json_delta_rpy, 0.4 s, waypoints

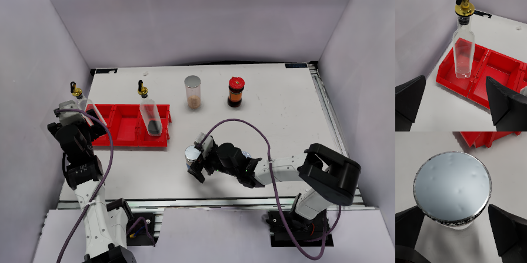R 206 52 90, 45 80 -38, 87 -49 -1, 86. L 270 425 260, 90 40 -18, 41 -91 0, 85. Camera -199 17 952, 53 3 -85, -1 -100 -4

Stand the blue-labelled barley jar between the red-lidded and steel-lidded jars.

{"right": {"position": {"x": 2.5, "y": 7.6, "z": 9.2}, "rotation": {"roll": 1.1, "pitch": -0.7, "yaw": 0.5}, "grip": 0.84}, "left": {"position": {"x": -0.1, "y": 0.0, "z": -0.2}, "rotation": {"roll": 0.0, "pitch": -0.1, "yaw": 0.0}, "grip": 1.00}}
